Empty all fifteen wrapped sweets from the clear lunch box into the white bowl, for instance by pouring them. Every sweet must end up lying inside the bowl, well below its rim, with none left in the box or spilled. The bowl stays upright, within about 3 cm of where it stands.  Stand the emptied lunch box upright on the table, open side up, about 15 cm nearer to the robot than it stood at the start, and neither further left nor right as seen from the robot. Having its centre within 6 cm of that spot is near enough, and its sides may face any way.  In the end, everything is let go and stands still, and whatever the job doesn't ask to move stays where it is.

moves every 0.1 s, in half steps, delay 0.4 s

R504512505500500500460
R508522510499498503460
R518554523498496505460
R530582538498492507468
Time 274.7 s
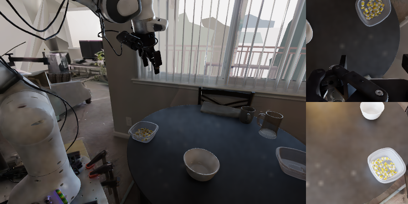C525 R498542427512595528446483582087e397469334

R541618555495486510478
R549642565495482515488
R554658571493476522500
R559660576492474524500
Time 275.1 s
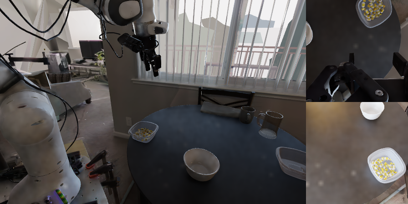C525 R499548428510596526446483582054e401468337

R563658579490470530500
R564658580489466532500
R559660580487460537500
R551662577484456543500
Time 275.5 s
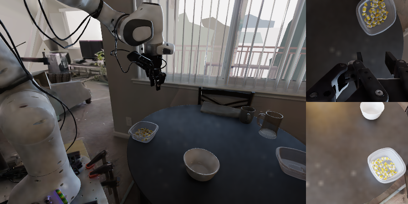C525 R503570435499597522439482577041e417468349

R545658571484454547500
R541652566485452549500
R533642556485452549500
R527632547484452547500
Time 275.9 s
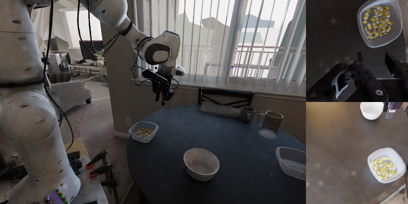C525 R509595443480597513430477567041e439475368

R516614535484456543500
R508598525485460538500
R504568516488470530500
R504544511493478522500
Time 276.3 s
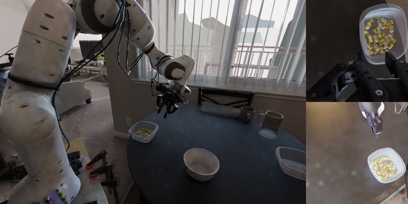C525 R511617450457590497423465553041e459494385

R509516507496486512500
R512496504498490507500
R513486501500494504500
R511482500
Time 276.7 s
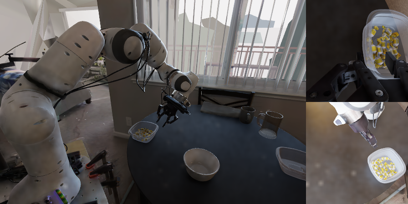C525 R509632452444581483422455543041e470512394

R508484499
R507488497
R506492498
R504498499
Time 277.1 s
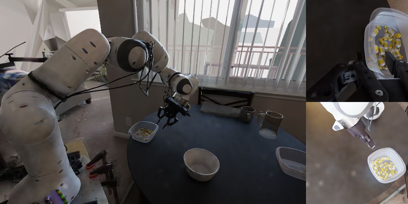C525 R509633453443580481422454541041e472518395

hold
hold
hold
hold
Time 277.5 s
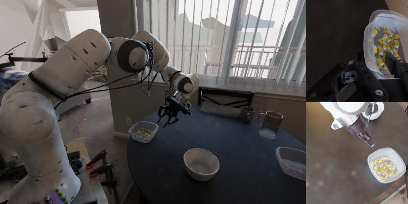C525 R510631453442579480422453540041e472518395

hold
hold
hold
R492510495
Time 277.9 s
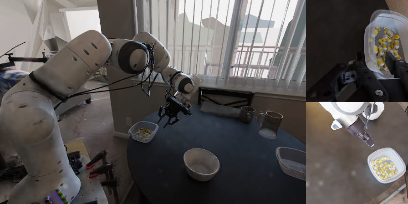C525 R510632453442579480422452540041e472519395

R481520490
R462548480
R445574474499502498500
R443580475
R446572478
R457552484
R470536490502502495500
R481522495502502495500
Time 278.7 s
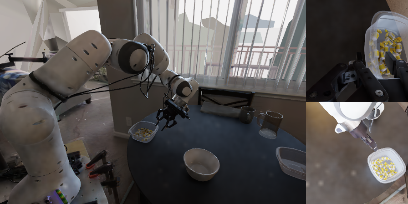C525 R505640450441578479422452541041e472519396

R488514496504502494500
R491508499504502494500
R493504498505502496500
R494502500503504497460
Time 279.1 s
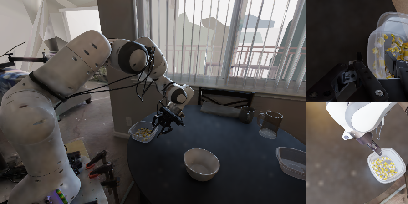C525 R500646448441578478422452541041e472519396

R496500500503504497460
R496500500503504497462
R493500498503504497472
R495498498501502497482
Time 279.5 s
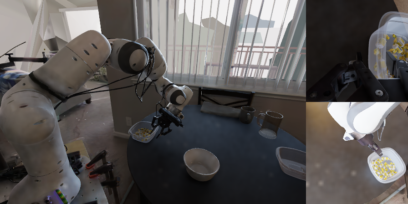C525 R499647448441578479422452540038e472519396

R497500497501502497487
R504482494499502498487
R512466491500504500487
R531442464499512498490
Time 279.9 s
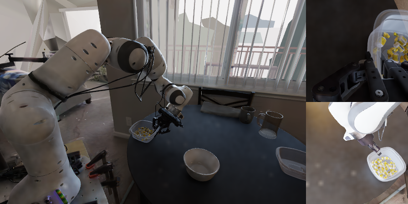C525 R499647448442579480422453541013e471518396

R548424441501522497490
R570410404503534490490
R583402377505542485490
R589404358504548477490
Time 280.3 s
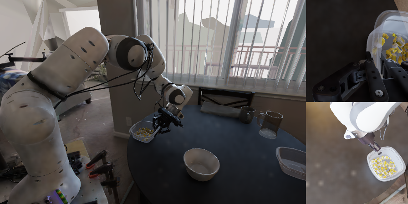C525 R500645447443580481422454542012e471514394

R584406351502552473490
R576412352501552470490
R568416355498554467490
R567420358493556464490
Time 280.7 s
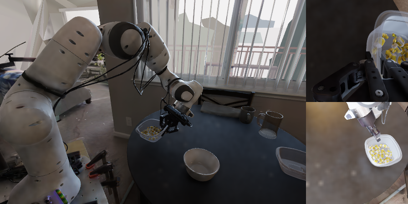C525 R515634431447585493427459555012e469503385

R568420360490558463490
R570422359487558462490
R575424357485558461490
R583430354478558461490
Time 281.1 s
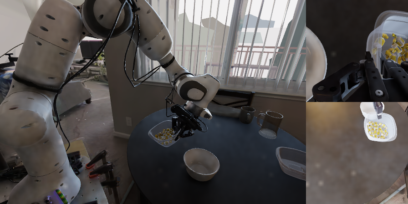C525 R530623406463593505438472574012e463488372

R590432356477558462490
R603442361474556465490
R613448366472552468490
R620464383475542475490
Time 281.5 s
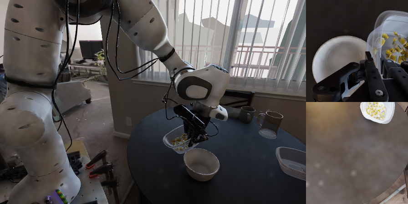C525 R542612382486599507459488591012e455480363

R625476398480532482490
R614488428485520489490
R600500448487512494490
R575506473489506498490
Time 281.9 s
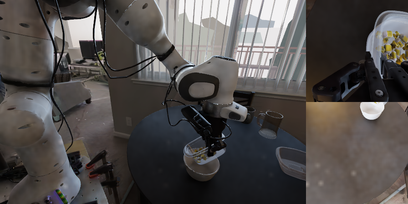C525 R555605360504600497484504599012e453477359

R554508490492504501490
R540506499492502501490
R533502502494502502490
R530498501
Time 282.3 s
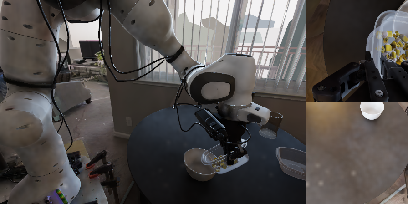C525 R566603350509599493493508599012e456479358

R529498502
R526498501
R520496503
R516494502
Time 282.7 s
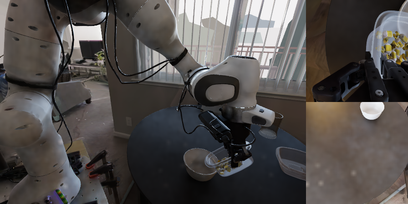C525 R568604350509599492493509599012e459481359

R509492501
R502494499
R497496499
R496498500
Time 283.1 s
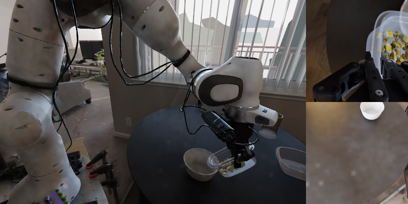C525 R571604350508599489494511599012e461482360

R494498502
R494498502
R494498502
R494498502
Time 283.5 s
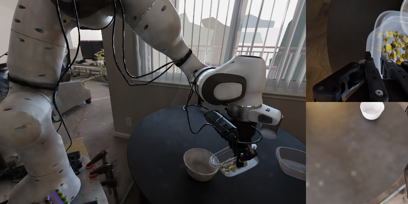C525 R572603350507599489494511599012e461483360

R494498500
R494498500
R494498500
R491496504496500495490
R488492509490500491490
R478486521479500478490
R471482535469500465490
R461482548462500459490
R449484556464500458490
R446488560466498457490
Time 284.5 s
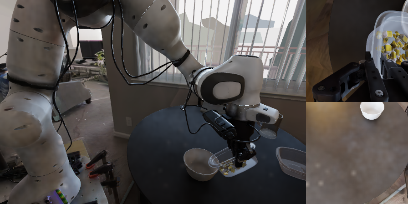C525 R571603350510598484494517598012e459481361

R449490556469498458490
R454492552472498461490
R459496548473498463490
R463496542472500468490
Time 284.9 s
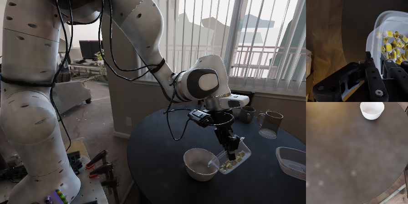C525 R565600356529588461499541591012e451478367

R466496539471502469490
R470498539469502469490
R472500539468500467490
R474502538466500468490
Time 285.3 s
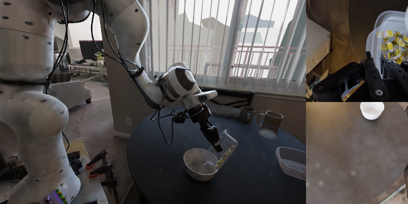C525 R558600364545573449507554584012e444477373

R474504538466500468490
R476502537464500467490
R475504540464500467490
R475506542464498467490
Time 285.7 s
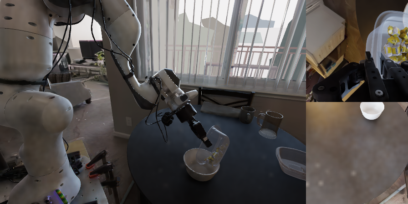C525 R551600370554558439516564575012e439479381

R479508545464498467490
R487508539468498472490
R492510533473500476490
R499508520483502485490
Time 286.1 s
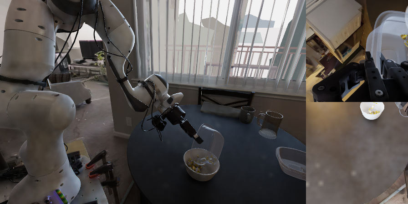C525 R545600375561538430527572564012e435484392

R504506511490502491490
R507502506494504496490
R505500502
R503500503
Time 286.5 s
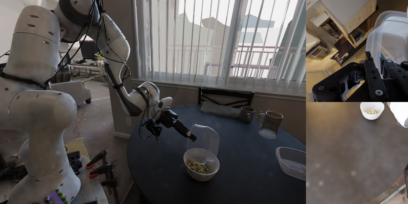C525 R542601380566521428535577554012e432491402

hold
hold
hold
hold
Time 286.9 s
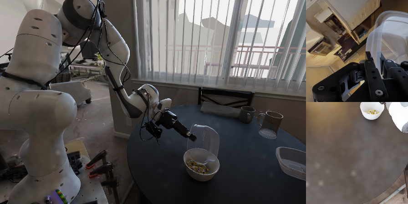C525 R543601380566519427536577553012e431494405

hold
hold
hold
hold
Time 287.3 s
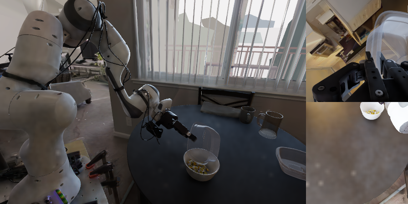C525 R543602380565518426538577552012e431495406

hold
hold
hold
R502492493506500504490
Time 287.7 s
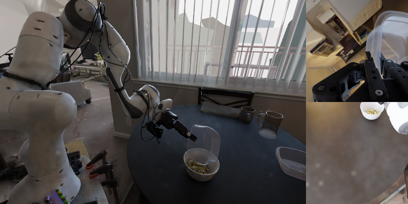C525 R543602381565518426537577551012e431495406

R506488489509500507490
R511474479523498521490
R514466469539498534490
R501462465556494549490
R484460465568492559490
R452472480576488567490
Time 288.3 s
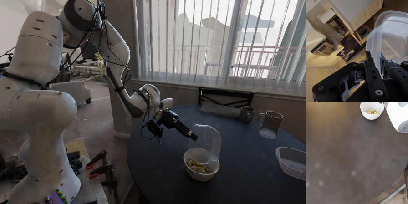C525 R545600380564519426537577552012e431492402

R423482500581484569490
R387502529583482571490
R364514553581480571490
R346532577579478570490
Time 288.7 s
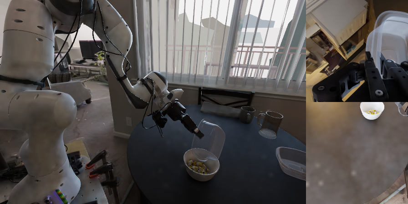C525 R547593374556549433520571568012e433479382

R336542592576478567490
R336554602570478565490
R338560608564478561490
R346568612557480557490
